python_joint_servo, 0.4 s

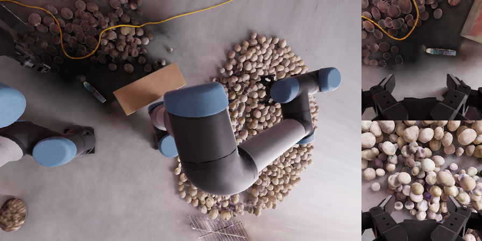R joints -255 -86 102 -106 -90 2, 259 -682 238, 0 1 -100, -97 -23 0, 85. L joints -205 -117 116 -89 -91 16, 324 226 309, 0 -1 -100, -66 -75 1, 85. Camera 153 -123 854, -5 -23 -97, 0 -97 23
right.servo_j([-4.456, -1.501, 1.785, -1.845, -1.571, 0.032])
right.gripper.move(0.085)
left.servo_j([-3.574, -2.049, 2.031, -1.560, -1.583, 0.286])
left.gripper.move(0.085)

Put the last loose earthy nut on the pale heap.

right.servo_j([-4.468, -1.566, 1.809, -1.808, -1.571, 0.019])
